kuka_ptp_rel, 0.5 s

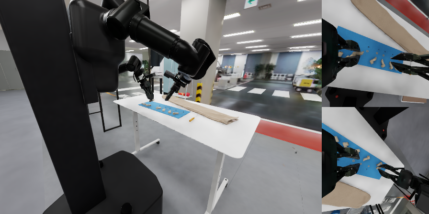R joints -47 -51 64 -99 -3 -3 58, 405 -69 102, -5 63 -77, 83 46 32, 18. L joints -37 43 -53 -130 16 81 -31, 385 88 74, 22 -34 -91, -94 -34 -10, 15. Camera -281 -703 361, 66 67 -33, 71 -70 0

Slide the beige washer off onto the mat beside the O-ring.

R: PTP_REL {A1 0.59, A2 -1.51, A3 -0.40, A4 0.53, A5 0.15, A6 -3.62, A7 -0.33}
R: GRIP(19.9)
L: PTP_REL {A1 -17.85, A2 -14.71, A3 -8.73, A4 37.29, A5 71.66, A6 1.49, A7 65.58}
L: GRIP(0.0)
